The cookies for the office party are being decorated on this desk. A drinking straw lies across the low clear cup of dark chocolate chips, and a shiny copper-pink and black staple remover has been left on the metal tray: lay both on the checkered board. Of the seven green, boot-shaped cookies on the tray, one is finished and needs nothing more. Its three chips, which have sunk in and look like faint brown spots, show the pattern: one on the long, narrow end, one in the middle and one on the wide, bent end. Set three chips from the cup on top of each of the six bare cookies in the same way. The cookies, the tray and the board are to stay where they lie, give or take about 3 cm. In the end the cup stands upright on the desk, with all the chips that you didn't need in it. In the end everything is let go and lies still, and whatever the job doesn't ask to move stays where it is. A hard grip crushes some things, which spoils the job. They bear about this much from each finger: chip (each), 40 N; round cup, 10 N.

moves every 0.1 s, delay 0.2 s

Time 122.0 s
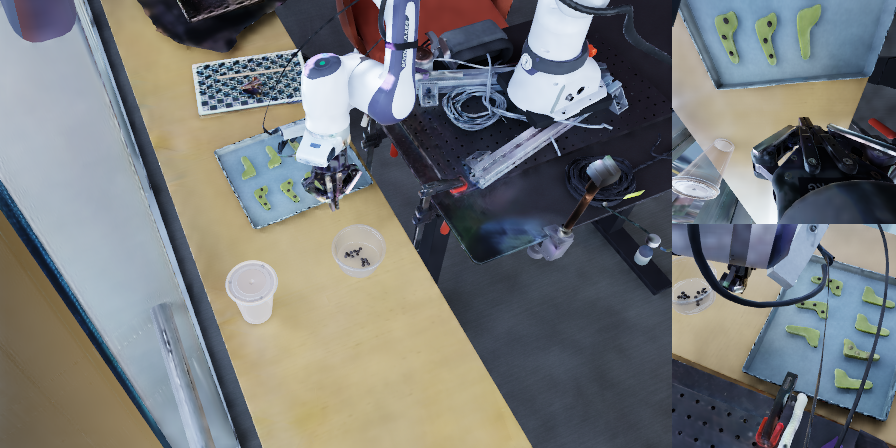C554 R492790479506599485593500537005e541637538

R477503571512498504495
R480514558508498503495
R489520534505498501495
R495524513
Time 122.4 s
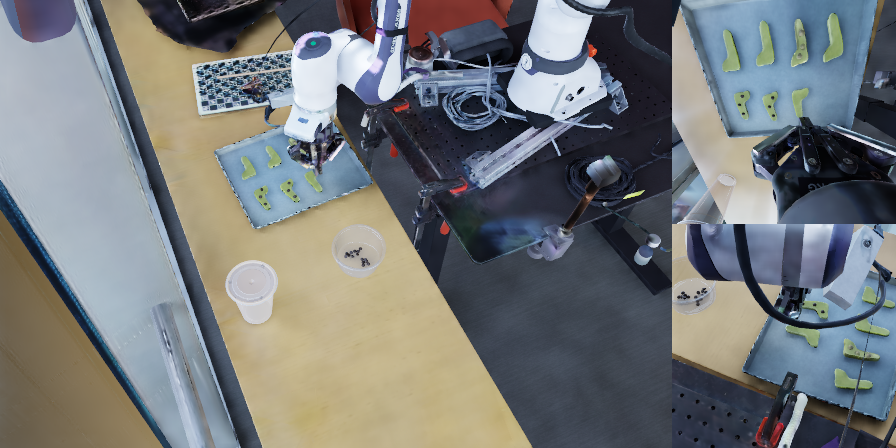C554 R483792504501600498593500538005e542637540

R499519498
R499513492
R499505491
R498499493
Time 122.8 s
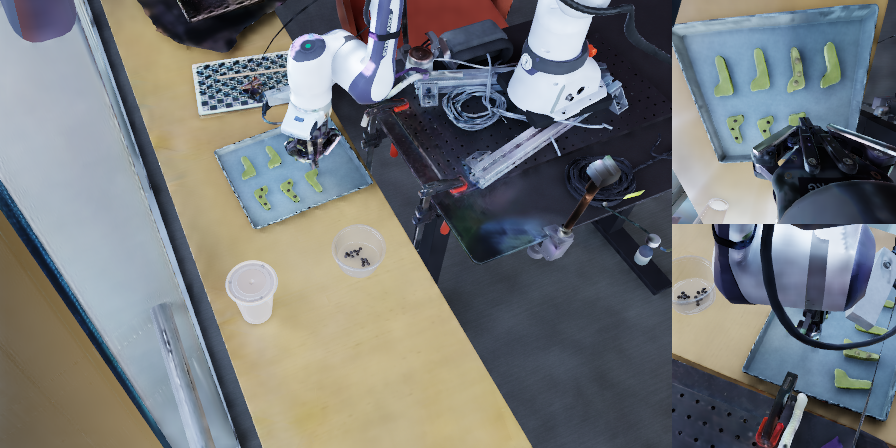C554 R483800509502600500592498539005e539641541

R498495494
R499494495
R500495495
R501497495
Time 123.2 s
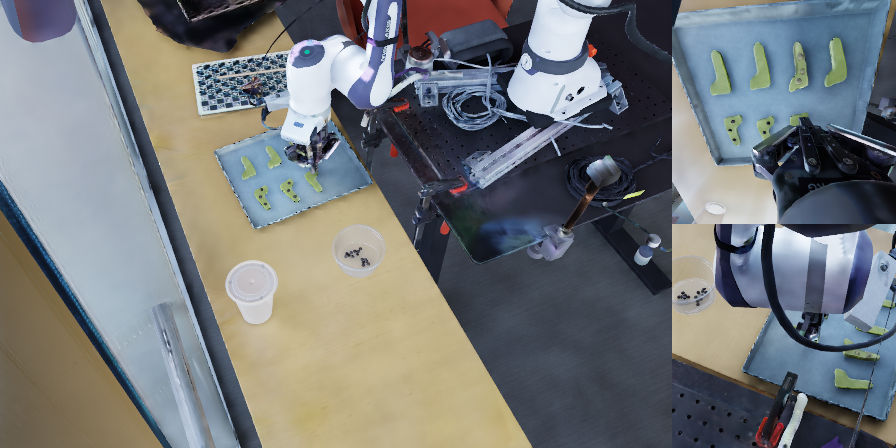C554 R482801509502600500592498539005e538643540

R501498495
R502500495
R501499496
R501499496
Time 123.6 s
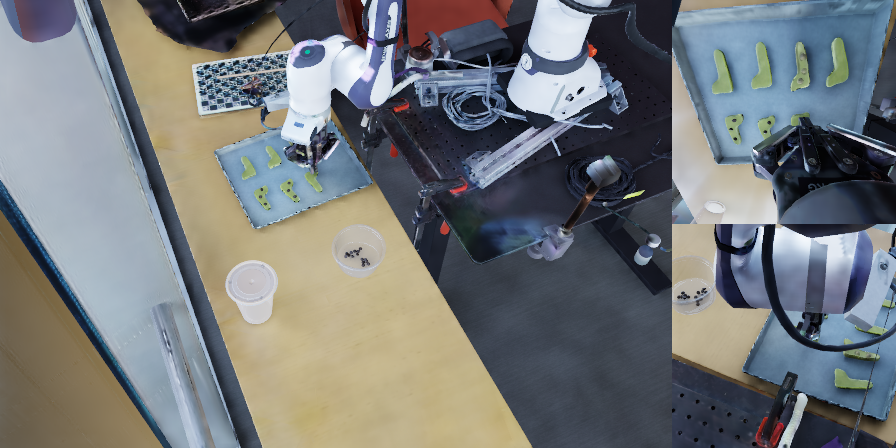C554 R482801509501600500592499540005e538643540

R500498496
R500498496
R500499496
R500500496
R501501496
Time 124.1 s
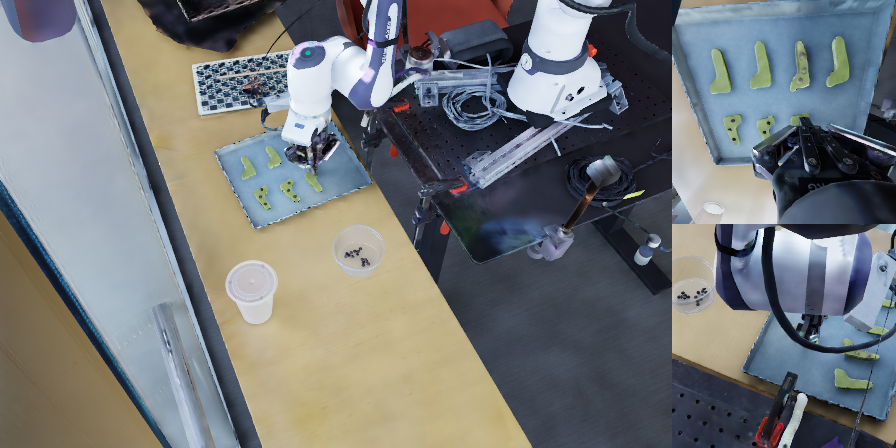C554 R482802508501600500592499540005e538643540

R501502497
R500501497
R500500497
R500499497
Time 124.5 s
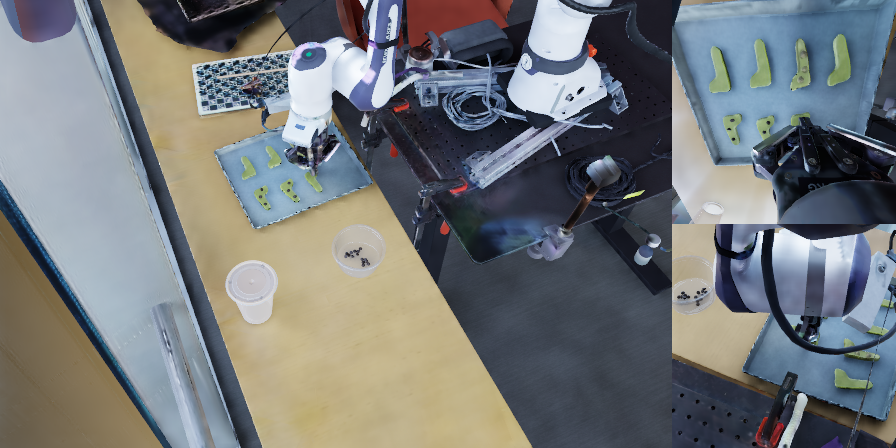C554 R482803508501600500592499540005e538644540

R500499497
R500498497
R500498498
hold
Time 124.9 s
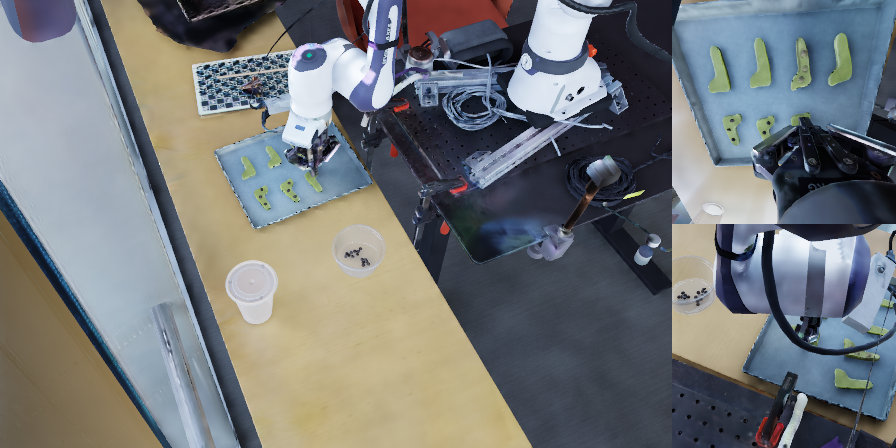C554 R482803508501600500592499540005e537644540

hold
hold
hold
R501499500500500500515
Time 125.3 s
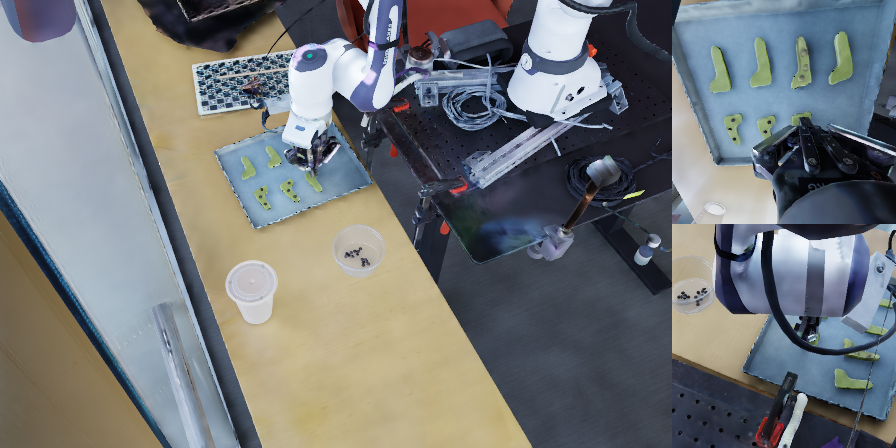C554 R482803507500600500592500539005e537644539

R501499500500500500515
R501499500500500500514
hold
R502492500
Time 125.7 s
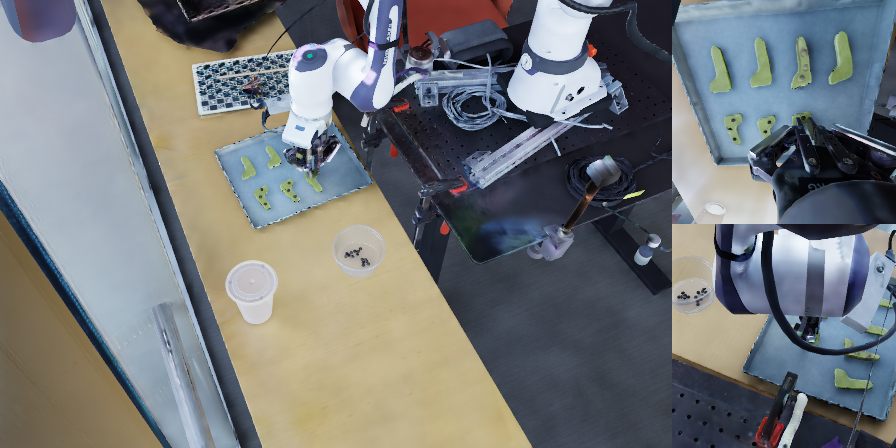C554 R482803507500600500592500539020e537644539

R503485500
R503475499
R505467498
R514457484500502499492
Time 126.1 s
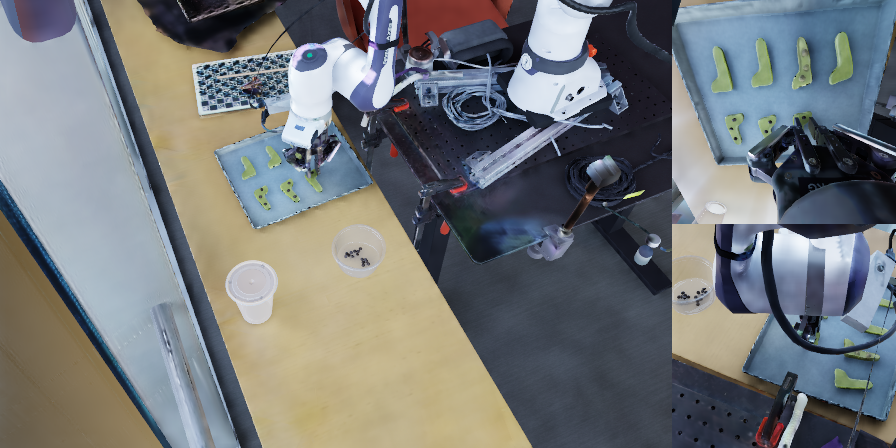C554 R481801507499600500592501539020e538642539

R523450472501505498492
R534458453501509497494
R541467439502512497500
R546479430503514497500
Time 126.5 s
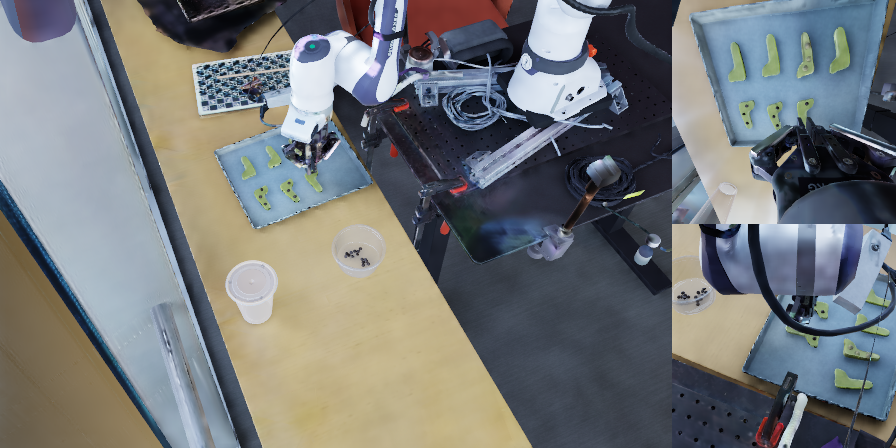C554 R482791498498600497593503536012e542636536

R547488427503516496500
R544493428503517497500
R540495431503518497500
R536495435503516498500
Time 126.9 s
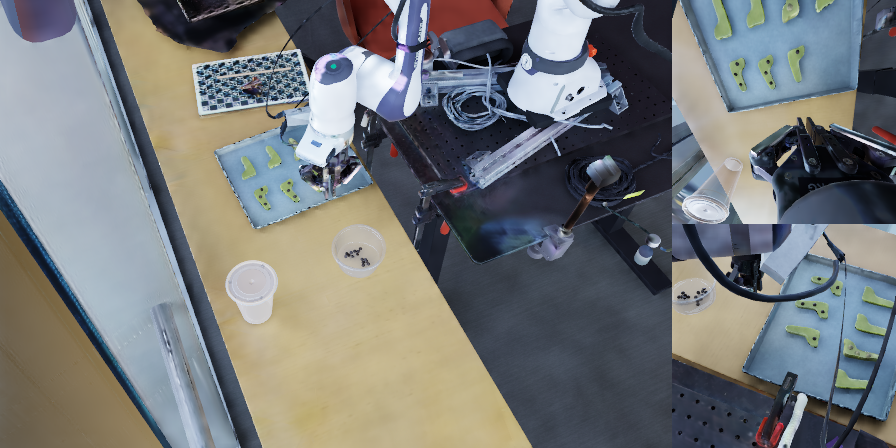C554 R495787473499600497597502523012e546632524

R533495436503515499500
R525498446504510499500
R519502455504507499500
R510507471504504499500
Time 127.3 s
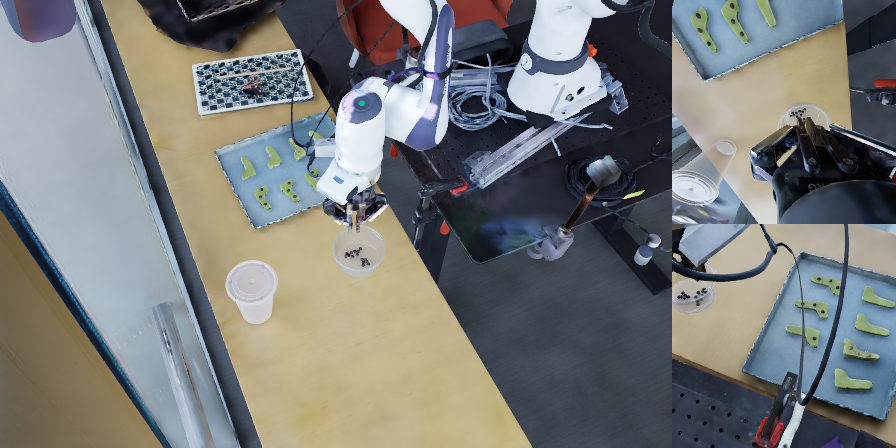C554 R507786451499600497600501509012e550632511

R504513483503503499500
R500516494503502498500
R498516500502502498500
R497514502502502498500
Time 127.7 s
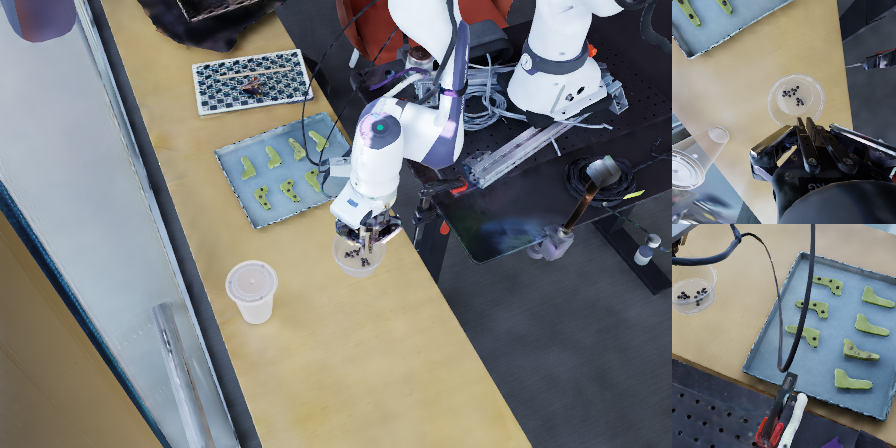C554 R511787442499600498600502507012e552633504

R497511502
R497508500
R498505499
R498504499
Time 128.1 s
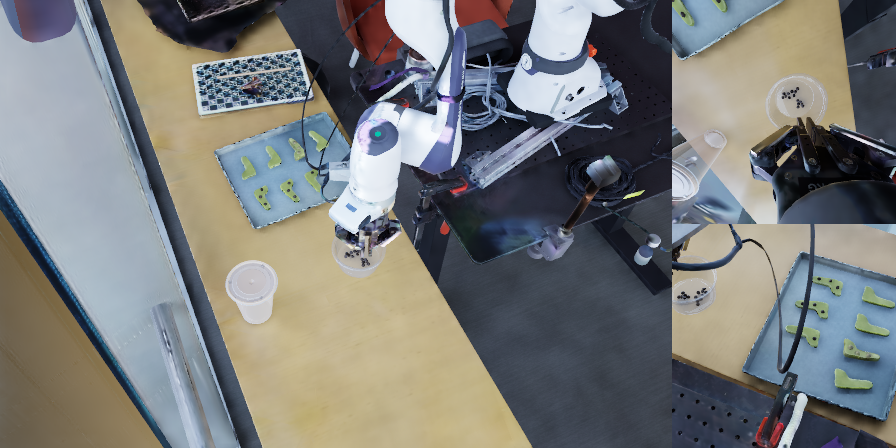C554 R511789443499600499600501506012e551635503

R499504499
R499504500
R499504500
R500503501
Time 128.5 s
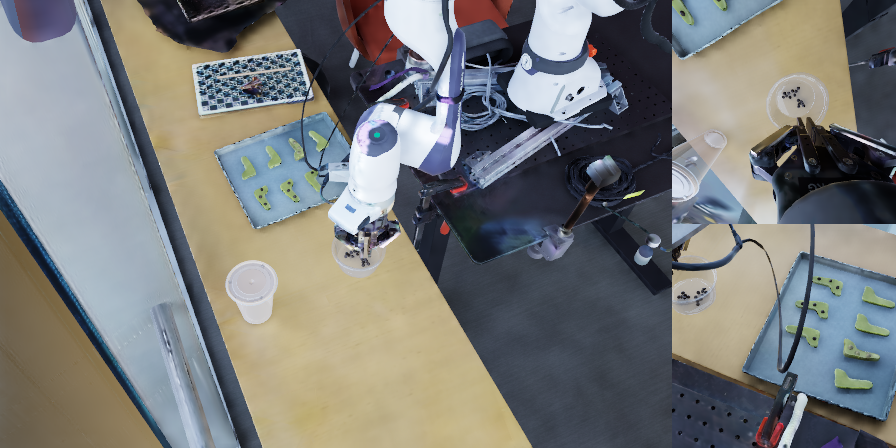C554 R510790442499600499600501506012e550635503

R500502501
hold
hold
hold
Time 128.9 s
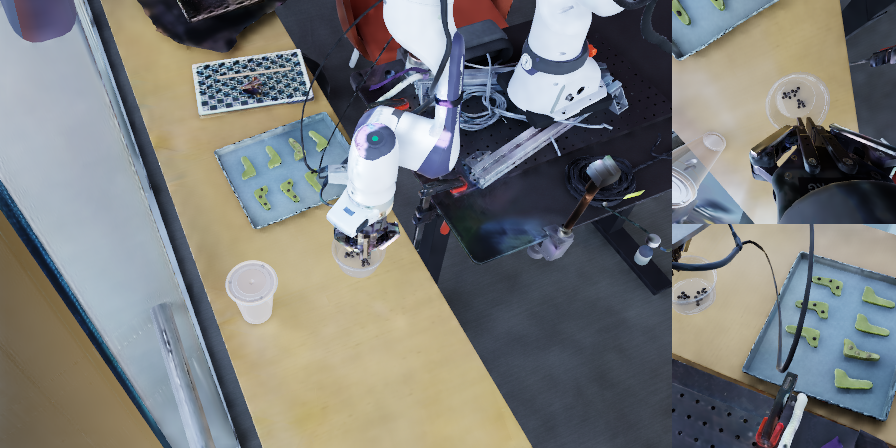C554 R510791442500600500600500505012e550636502

hold
hold
R498505503492506500500
R497510506484514500500
R496518508477520501500
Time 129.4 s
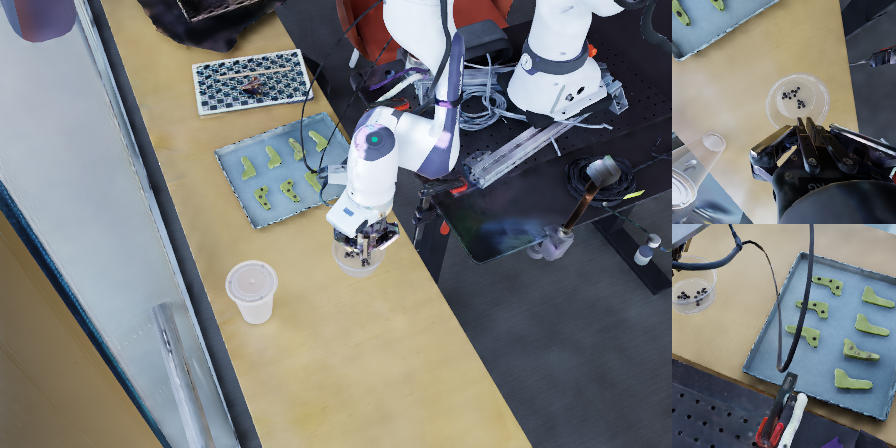C554 R510791442500600499600500504012e549637503

R498525512473524500500
R503527508480519499500
R507525501487513499500
R507517493493507499500
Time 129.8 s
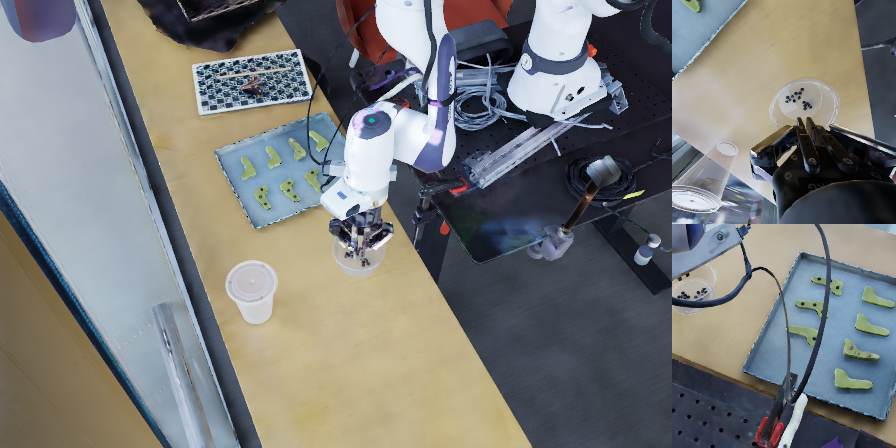C554 R507797446497598479599500486012e545641506

R506508487495504500500
R502501488496503501500
R500498490497503501500
R499498494497503501500
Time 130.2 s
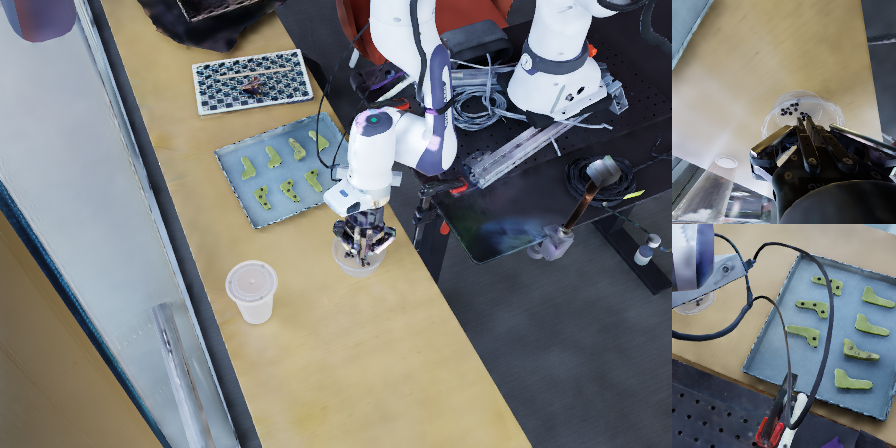C554 R510802445498597476598498482012e542646507

R499498495497503501500
R500500496497503501500
R500501496497503501500
R501503496498502500500
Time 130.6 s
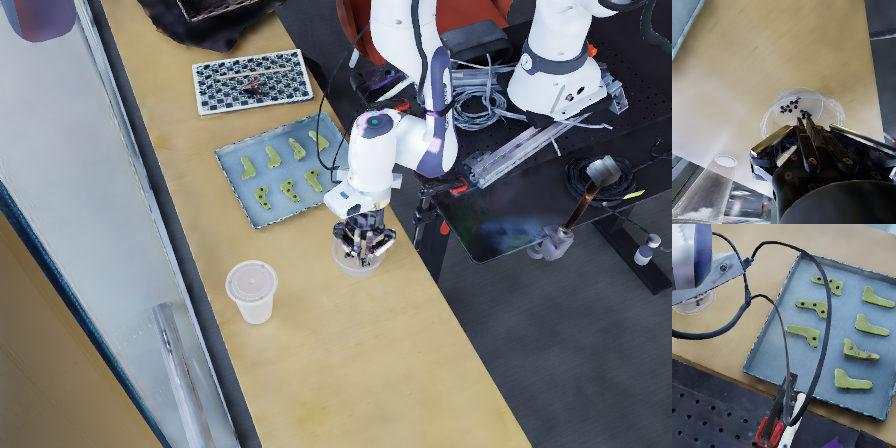C554 R509802445497597475598498481012e542646506

R502503497
R501502496
R501501496
R500501496
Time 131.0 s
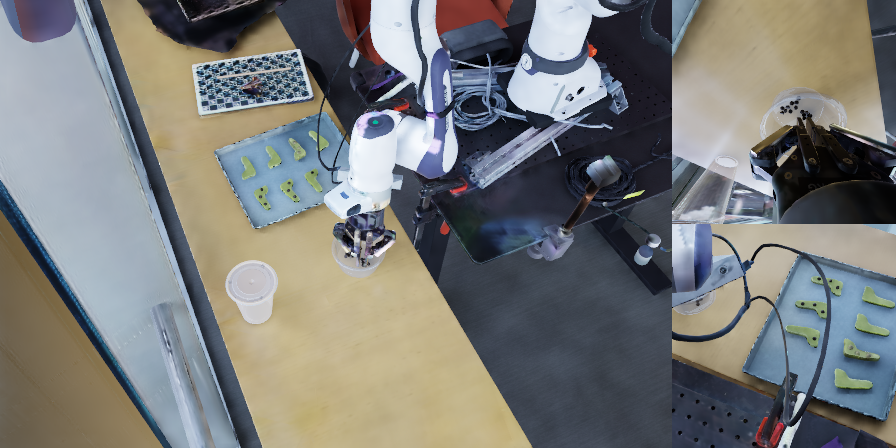C554 R509803445497597475598498481012e542647505

R500500497
R501501497
R501502497
R501504497
R500504497
R500504496
R500503496
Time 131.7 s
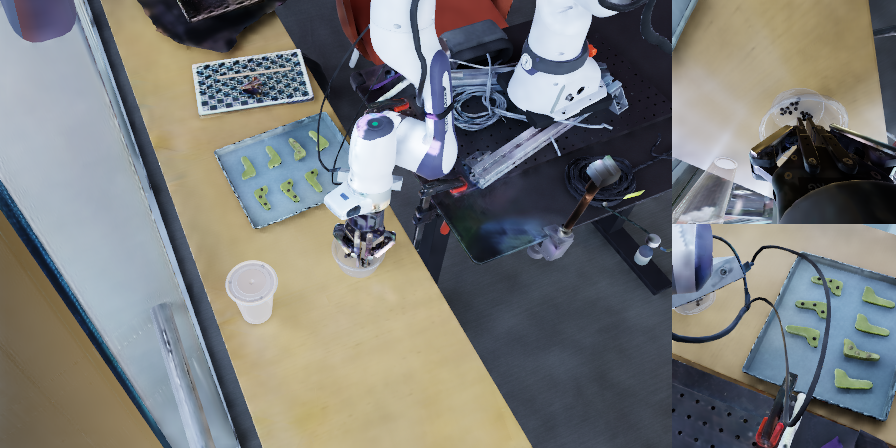C554 R509804445497597475598498481012e542648505

R500502496
R500502496
R501502497498501501488
R501502497498501500488
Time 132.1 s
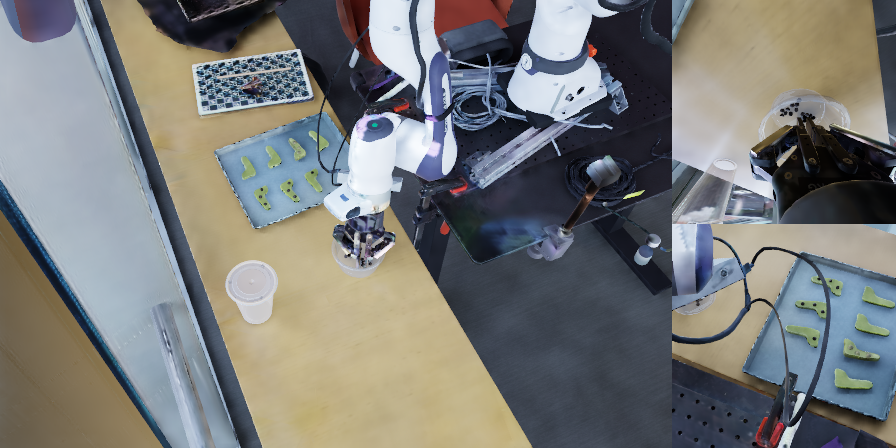C554 R509805445497597475598498481012e542649505

R501502498498501500492
R502501498499501500494
R502502498499501500494
R502501499499500500494
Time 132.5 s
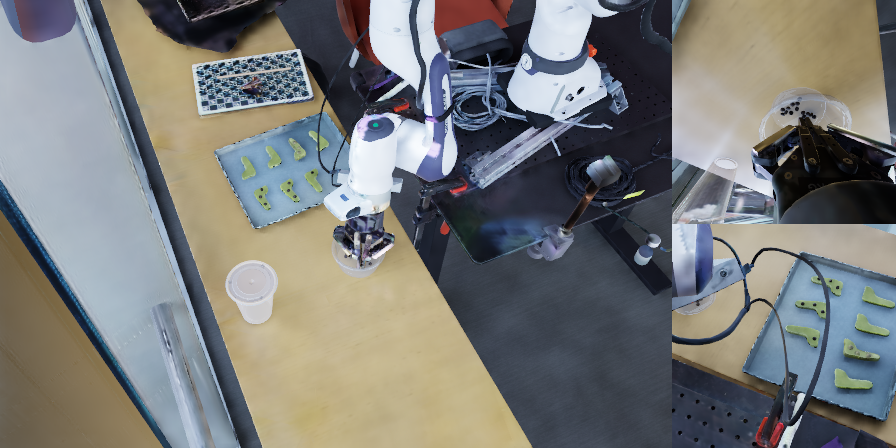C554 R509805444496596474598498480006e541649505

R502501500
R502501500
R502501501
R502501501
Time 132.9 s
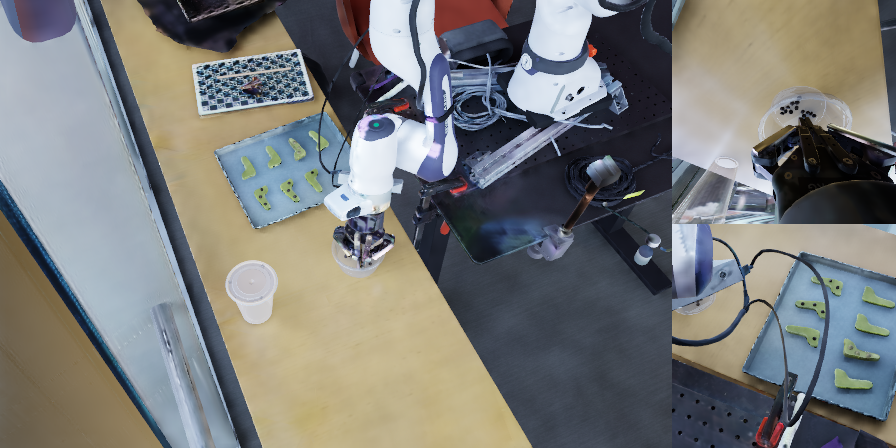C554 R509805444496596473598498479006e541649505

R502501501
R502500501
R502500501
hold
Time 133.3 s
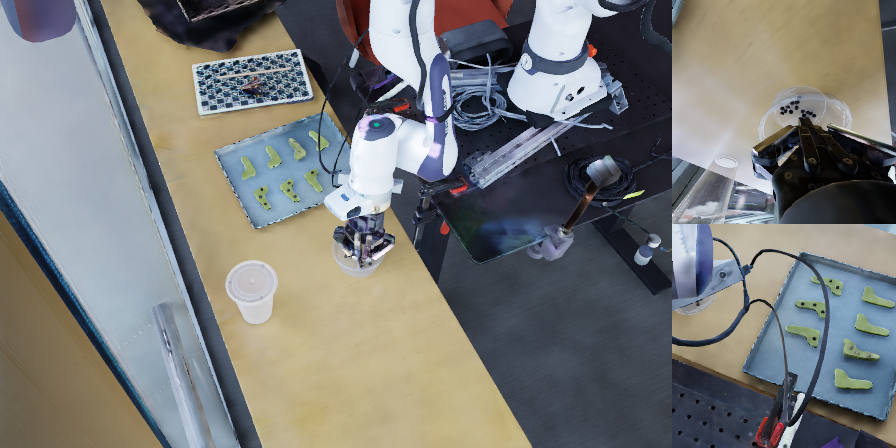C554 R509805444496596473598499480006e541649505

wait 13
R501493502
R502486503
R501471504
R499457504
R488439517502501501494
